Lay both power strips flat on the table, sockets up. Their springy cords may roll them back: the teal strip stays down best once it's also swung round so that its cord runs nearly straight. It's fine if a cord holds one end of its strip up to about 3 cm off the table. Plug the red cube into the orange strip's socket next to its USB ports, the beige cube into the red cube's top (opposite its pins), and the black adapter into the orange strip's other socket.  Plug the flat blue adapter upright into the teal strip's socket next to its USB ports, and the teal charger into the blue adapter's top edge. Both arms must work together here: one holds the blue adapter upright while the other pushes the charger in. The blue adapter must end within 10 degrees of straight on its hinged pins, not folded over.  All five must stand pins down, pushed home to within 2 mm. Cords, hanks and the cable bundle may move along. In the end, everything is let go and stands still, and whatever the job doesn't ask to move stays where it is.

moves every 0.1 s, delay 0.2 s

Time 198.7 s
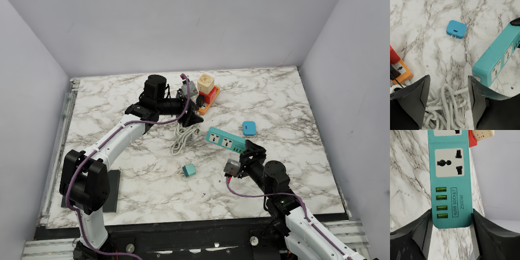C563 R535695332451530582526415547050 L499683362593531521528482406052

R502494485486528514490 L500498500
R501493487487529514490
R502495487486529513490
R502498488486529512490
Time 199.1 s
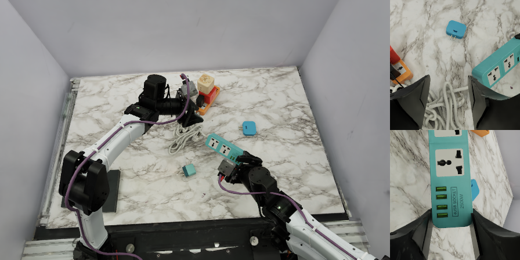C563 R532699324462542583544429556050 L499682361593531521528482406052

R502500488486529512490
R501502487486529511490
R500503487486529511490
R499504489486528510490
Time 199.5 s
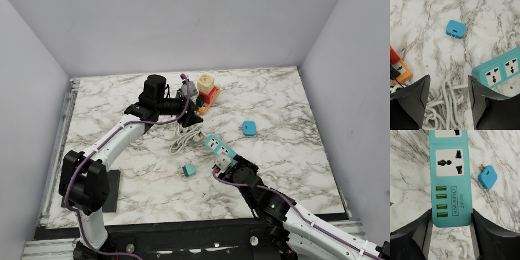C563 R529700319472551581563446556050 L499682361593531521528482406052

R498505489486528509490
R498507490486527508490
R496507490486526508490
R495508492486525508490
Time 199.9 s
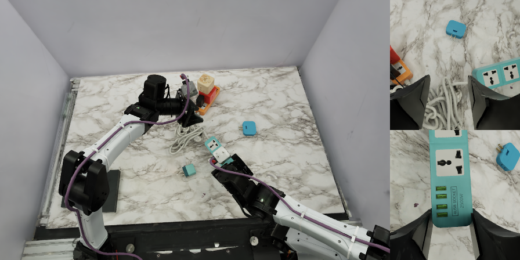C563 R524702316482562577580464548050 L499682361593531521528482406052

R495510493485524507490
R492512494485523507490
R489515495484522507490
R487519497482521507490
